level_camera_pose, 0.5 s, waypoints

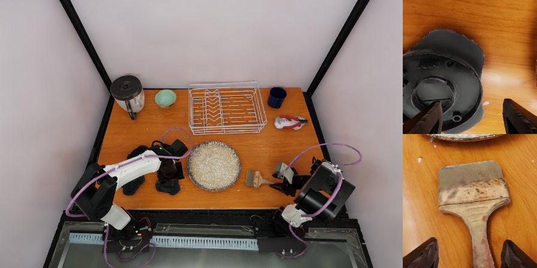R 293 909 337, -69 67 28, 41 3 91, 44. L -137 919 356, 8 100 5, 98 -9 19, 47. Camera 967, -2 84 54, 100 2 0
R573727334431567528541503591044 L466730339508600505598491519047

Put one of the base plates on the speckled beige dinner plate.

R573734337432566531540498592044 L466737339500600496598501521046
